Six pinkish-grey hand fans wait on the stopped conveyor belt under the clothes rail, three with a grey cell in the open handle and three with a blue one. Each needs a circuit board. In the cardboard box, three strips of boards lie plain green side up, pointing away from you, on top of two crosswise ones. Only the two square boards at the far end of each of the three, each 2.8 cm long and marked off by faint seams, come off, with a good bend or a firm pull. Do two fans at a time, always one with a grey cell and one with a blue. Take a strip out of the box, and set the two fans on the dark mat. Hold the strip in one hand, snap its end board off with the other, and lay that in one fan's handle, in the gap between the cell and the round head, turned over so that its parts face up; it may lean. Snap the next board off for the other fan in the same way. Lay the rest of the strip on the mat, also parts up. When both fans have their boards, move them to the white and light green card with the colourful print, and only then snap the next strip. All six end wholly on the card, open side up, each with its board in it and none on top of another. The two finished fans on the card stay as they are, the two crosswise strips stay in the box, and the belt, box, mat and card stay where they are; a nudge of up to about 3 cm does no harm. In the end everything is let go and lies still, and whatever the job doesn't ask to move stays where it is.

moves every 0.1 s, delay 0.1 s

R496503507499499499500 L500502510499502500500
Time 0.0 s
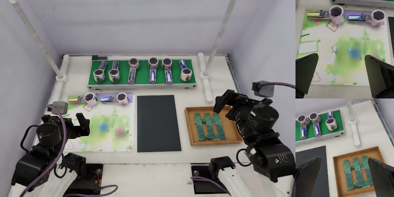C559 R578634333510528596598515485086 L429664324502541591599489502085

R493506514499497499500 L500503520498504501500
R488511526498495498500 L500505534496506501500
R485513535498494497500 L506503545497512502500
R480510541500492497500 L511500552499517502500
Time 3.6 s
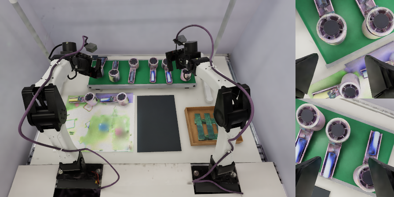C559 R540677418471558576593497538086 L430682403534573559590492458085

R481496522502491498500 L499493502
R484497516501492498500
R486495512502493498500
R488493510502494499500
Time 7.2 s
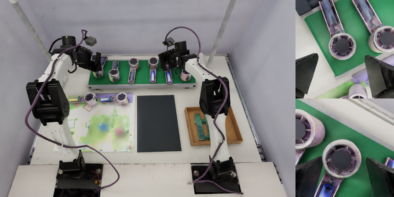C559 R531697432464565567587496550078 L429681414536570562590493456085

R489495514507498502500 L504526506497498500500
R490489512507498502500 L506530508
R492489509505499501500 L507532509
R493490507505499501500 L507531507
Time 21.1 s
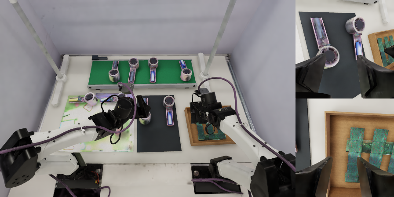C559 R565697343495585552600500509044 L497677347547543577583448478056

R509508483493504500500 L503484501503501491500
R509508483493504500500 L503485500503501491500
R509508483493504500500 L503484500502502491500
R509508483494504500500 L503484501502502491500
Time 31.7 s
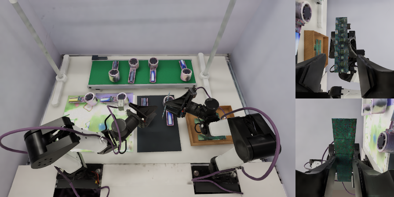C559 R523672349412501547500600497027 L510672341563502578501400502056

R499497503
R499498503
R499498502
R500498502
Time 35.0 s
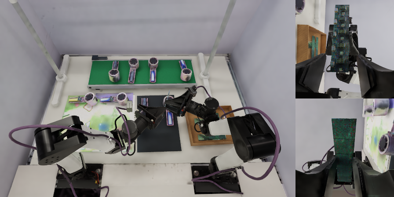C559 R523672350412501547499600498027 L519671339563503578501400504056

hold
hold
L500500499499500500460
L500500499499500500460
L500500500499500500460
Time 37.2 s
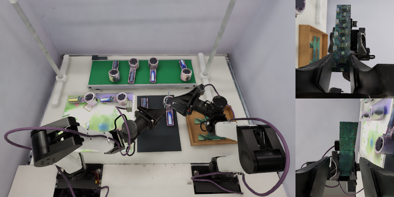C559 R531668351414505551507600502054 L519670338562505578505400502028

R502520494488501471500 L494524495509497533490
R501528494485503469500 L492528496509496535490
R499531492484505468500 L491530496509496536490
R499528492486505467500 L489531496509496537490
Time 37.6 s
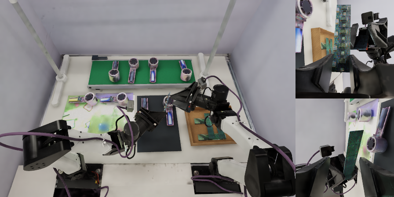C559 R531666352418525551530595502054 L519672335560512579527404494028

R499523493488506466500 L488530497509496537490
R499519495490506466500 L487529497510495537490
R498519496490507466500 L486528497510495537490
R498523498490507465500 L486528497510495537490
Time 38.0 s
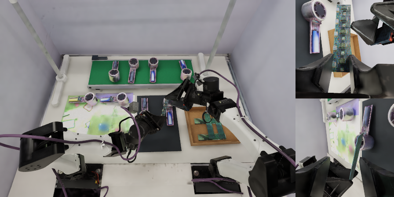C559 R526666352429549551556583496054 L518676332554520582552416486028

R499526498490508465500 L484528498510495537490
R500525499491508465500 L484528498510494538490
R501523500492509465500 L483531498510494539490
R502523501493509465500 L483533498510494540490
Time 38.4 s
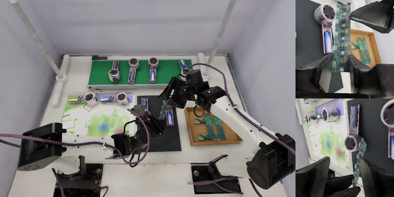C559 R520668353447570549576564491054 L517678330547524585572433480028

R503524501493509464500 L481534498510494540490
R505526500494509464500 L479532499510494540490
R508525499494509466500 L479529499510495538490
R513521496495509473500 L480524501509495531490
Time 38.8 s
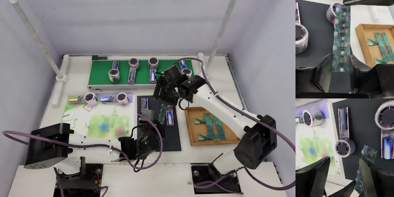C559 R513673356474584547593535488054 L517683328536528589589461476028

R516518496496509476500 L481522501508495528490
R517515495497509479500 L482520501507495525490
R514513496497508481500 L484518501506496523490
R511514496497507482500 L484518501506496522490
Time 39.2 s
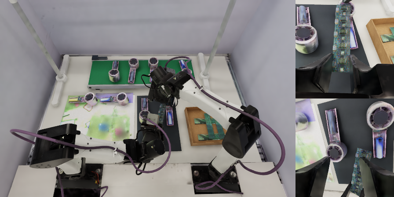C559 R513677356488588546597520485054 L515686327531529591594475476028

R513512495497507484500 L484517502505496520490
R513511496498507485500 L485517501505496520490
R512511495498506485500 L486516501505496520490
R512508495498506487500 L486514501505497518490
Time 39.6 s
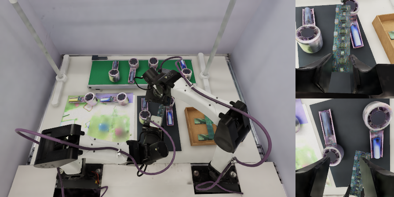C559 R513680357500589545598509483054 L515688326526529592596487477028

R513507495498505489500 L486513502504497515490
R515505494499505491500 L485512503503497513490
R515502494499505493500 L486512503503497512490
R514502494499505494500 L487511503503497511490
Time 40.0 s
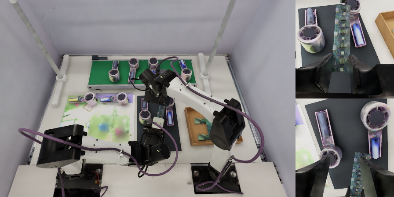C559 R512681357503590544598505482054 L514688326525529592597491477028

R513502494499504494500 L488511503503497510490
R511502495499503495500 L489510502502498509490
R508501496500502496500 L492507501502499506490
R505501497 L495503501501499503490
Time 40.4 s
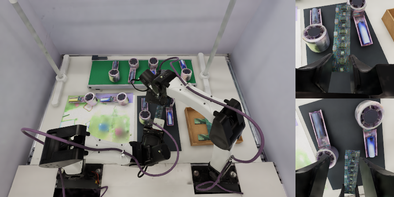C559 R515681356509590543598501479054 L512690327521528594598499478028

R502501498 L497502500
L498502500
L499502499
L500502499
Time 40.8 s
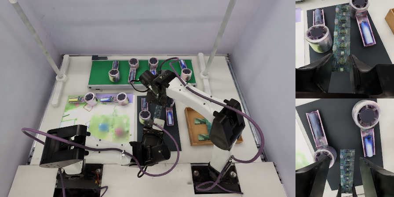C559 R516681356510589543598499478054 L511690327520528594598501479028

L500502499
L500502499
hold
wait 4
R499498501
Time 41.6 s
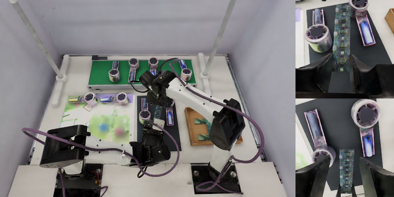C559 R516682355511590543598499478054 L511691327520528594598500479028

R500503500499500501500
R501508500498499502500
R502512500497499502500
R501513500496499502500
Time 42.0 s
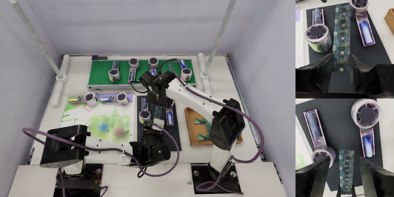C559 R516683355511590543598498478054 L511691327520528594598500479028

R499509500497499503500
R499508501497499504500
R500509501497499503500
R500509501497498503500
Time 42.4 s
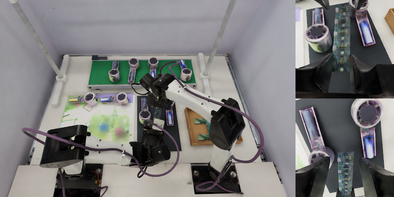C559 R517687355510591541598499478054 L511691327520528594598500479028

R499507501497498503500
R499506501497498502500
R499504501498499502500
R499503501498499502500
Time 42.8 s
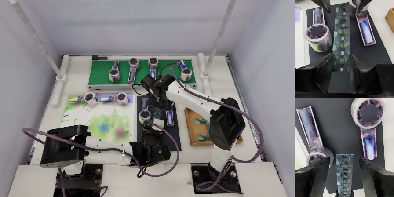C559 R517689355510591540598499479054 L511691327520528594598500479028

R499503501498499502500
R500502500498499502500
R500502500498499502500
R500502500498499501500
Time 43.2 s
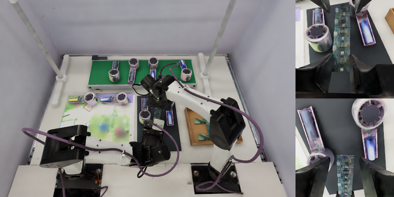C559 R516689355509591540598500479054 L511691327520528594598500479028

hold
hold
hold
hold
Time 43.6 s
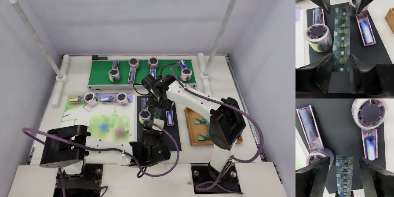C559 R517690355508592539598500480054 L511691327520528594598500479028

hold
R500499501500500500460
R500499501500500500460
R500499501500500500460
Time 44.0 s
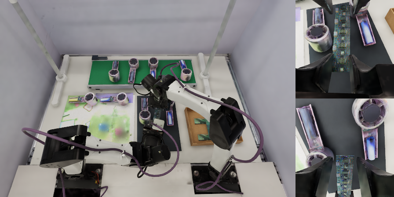C559 R517690355508592539598500480027 L511691327520528594598500479028

R499499501500500500474
R500499501500500500474
R500499501500500500474
R499498499499500501490
R499498498497500501490
R498497495493500502490
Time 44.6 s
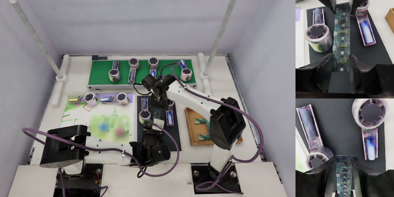C559 R517690355507592538598501480027 L511691327520528594598500479028

R498495491488500502490
R497495490483499503490
R498495488480499503490
R498496487477499504490 L500502500
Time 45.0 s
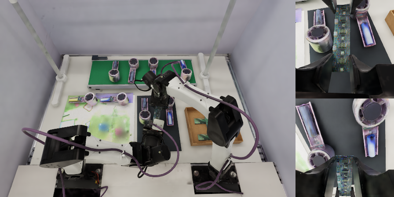C559 R516689355506595530598501479027 L511690327519526595598500480028

R498495486475499505490 L500503499498502502490
R498494485474499505490 L500504499498502502490
R498493484473498505490 L500504499498502502490
R499491486475498505490 L500504499498502502490
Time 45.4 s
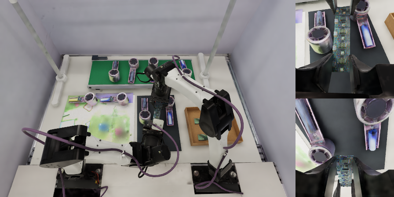C559 R516689355502600508598500478027 L511689327519525595598498481028

R499490487477499505490 L499505499498502503490
R501488491483499504490 L500506498498502504490
R502487495488500503490 L500506497498503504490
R502487499493500502490 L500506497498503504490
